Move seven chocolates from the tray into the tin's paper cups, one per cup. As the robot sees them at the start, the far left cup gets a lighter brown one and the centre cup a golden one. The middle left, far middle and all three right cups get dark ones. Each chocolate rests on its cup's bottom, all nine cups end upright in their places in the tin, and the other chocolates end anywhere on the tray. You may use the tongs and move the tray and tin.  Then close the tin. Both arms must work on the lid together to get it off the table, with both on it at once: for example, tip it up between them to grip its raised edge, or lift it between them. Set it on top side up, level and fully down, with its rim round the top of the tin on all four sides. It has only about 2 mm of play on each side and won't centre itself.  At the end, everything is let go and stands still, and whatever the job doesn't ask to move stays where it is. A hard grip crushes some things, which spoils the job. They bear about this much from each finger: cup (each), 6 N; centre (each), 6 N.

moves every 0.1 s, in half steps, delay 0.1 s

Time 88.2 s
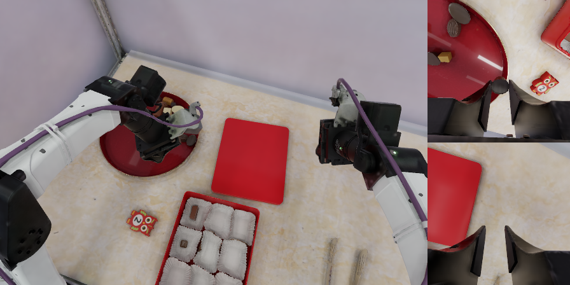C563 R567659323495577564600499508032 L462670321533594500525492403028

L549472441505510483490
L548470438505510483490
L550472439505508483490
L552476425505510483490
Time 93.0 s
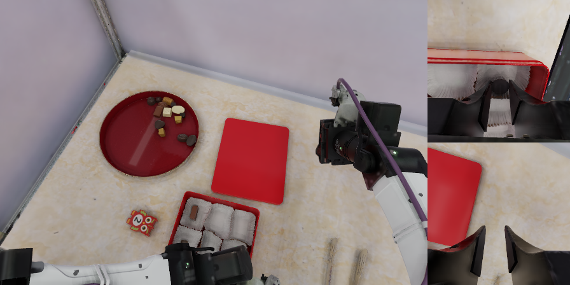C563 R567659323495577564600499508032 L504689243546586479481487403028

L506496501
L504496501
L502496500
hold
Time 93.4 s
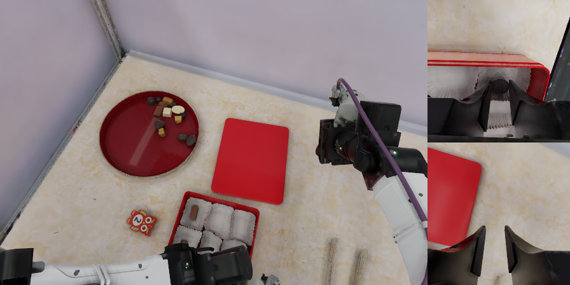C563 R567659323495577564600499508032 L505689243547586480480488403028

hold
hold
hold
L500496500
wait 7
L500498500500500500514
L500498500500500500509
L500500500500500500509
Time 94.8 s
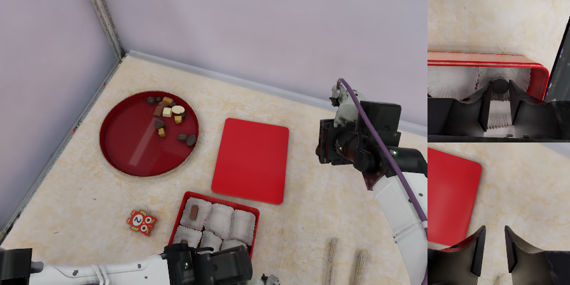C563 R567659323495577564600499508032 L505689243548585480480488403038

hold
hold
hold
L500474500
L500446500
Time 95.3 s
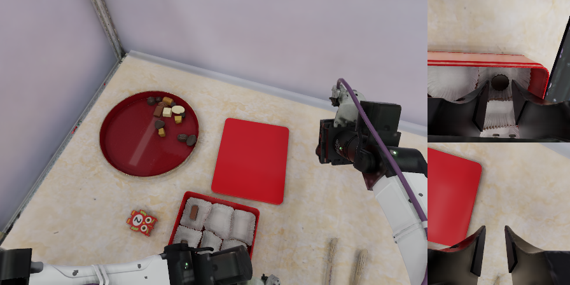C563 R567659323495577564600499508032 L504689243548585480480488403037

L500414500
L506390501
L495390521498490502500
L476404541497480508500
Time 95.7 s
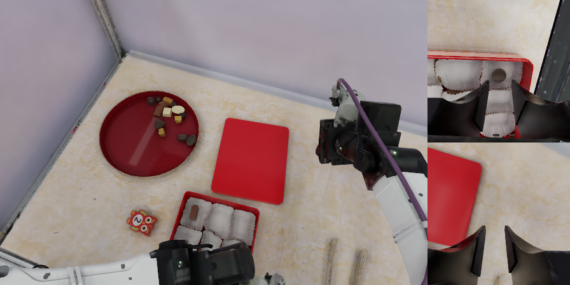C563 R567659323495577564600499508032 L506673244551584480480489403037

L453442572496466516500
L441470596495454517500
L437492610495448517500
L441500612498446516500
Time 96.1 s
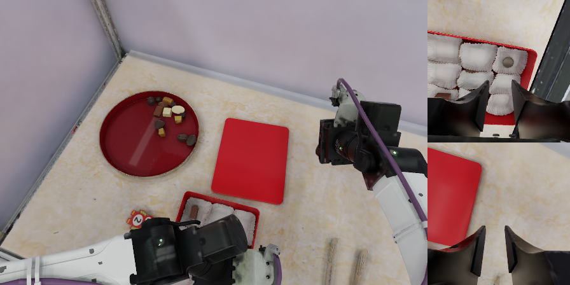C563 R567659323495577564600499508032 L500666256550585488499486401037

L447500611498446514500
L449500612498446512500
L448498614498446512500
L452496616500446510500
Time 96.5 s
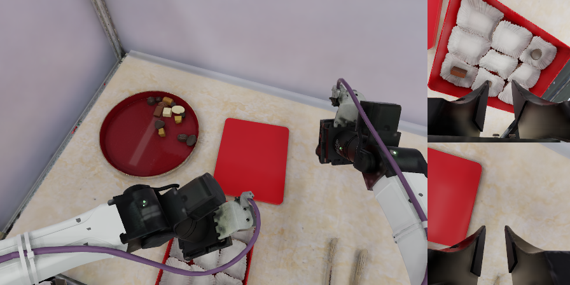C563 R567659323495577564600499508032 L492666271548588498523485404037

L454496616500446510500
L454502616498446512500
L452510616496444516500
L450516618494444515500
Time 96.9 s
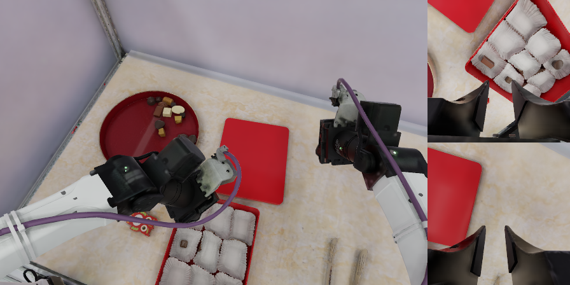C563 R567659323495577564600499508032 L484664291544589513552487416037

L446516615494444515500
L444516615494444515500
L444514615496444516500
L446514615496444516500
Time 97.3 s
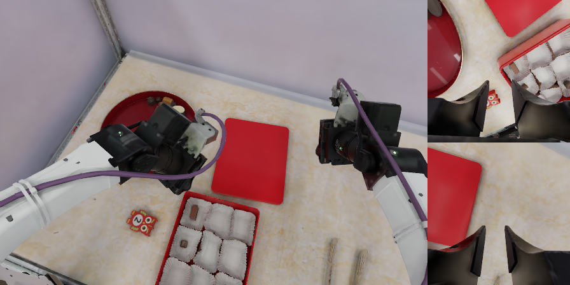C563 R567659323495577564600499508032 L477664308535591523573488433037

L444516613494444515500
L443516613494444515500
L439516612494442515500
L437518610492442515500
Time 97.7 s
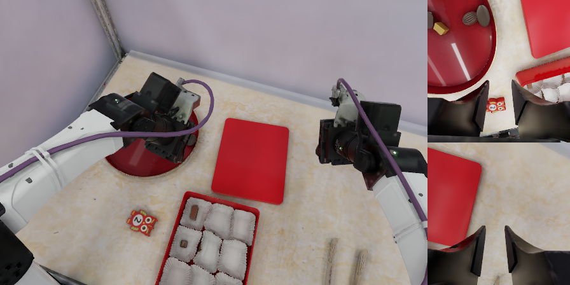C563 R567659323495577564600499508032 L470663326526592530589490455037

L437524610491442517500
L435530609491440517500
L434554605489440517500
L430574601489440517500
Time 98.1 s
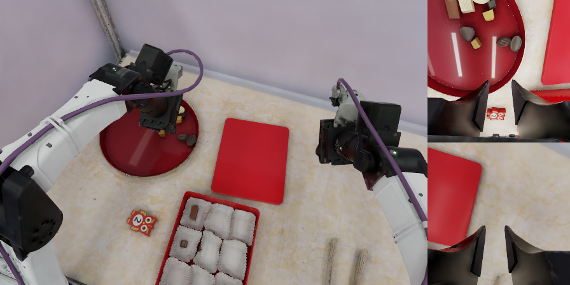C563 R567659323495577564600499508032 L463664344514593535598493480037

L434596589489444517500
L438610578489450517500
L454586548492464513500
L470554526494478511500
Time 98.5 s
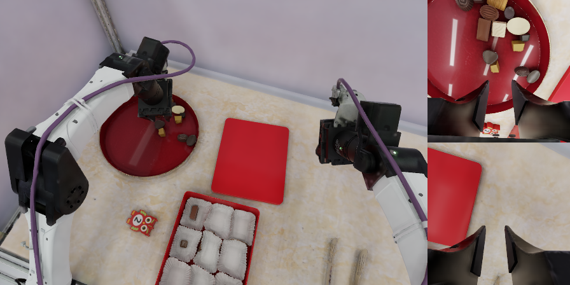C563 R567659323495577564600499508032 L457675356503594533600496502037

L480524511499488508500
L484508512501492506500
L484512510499494506500
L484512510499494508500
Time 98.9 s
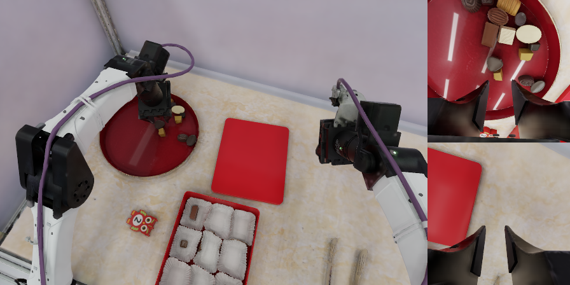C563 R567659323495577564600499508032 L456678357500595532600497507037

L487514508499496506500
L486518502497496506500
L488518496495498505500
L493514495
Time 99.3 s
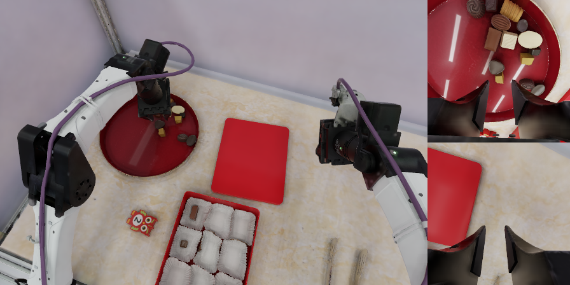C563 R567659323495577564600499508032 L454679359498594533600499509037

L497510493
L501504496
hold
hold
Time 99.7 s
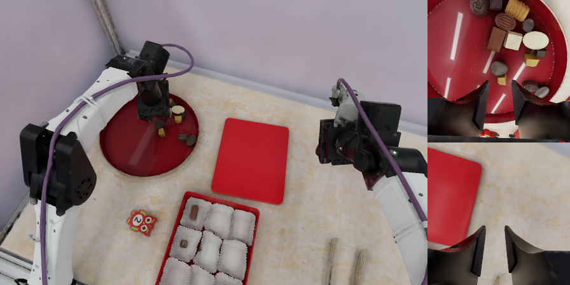C563 R567659323495577564600499508032 L453680358496595531600501510037

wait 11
L499512506500490498507
L497526510500482498507
L497528510500482498506
L496536512500484500500
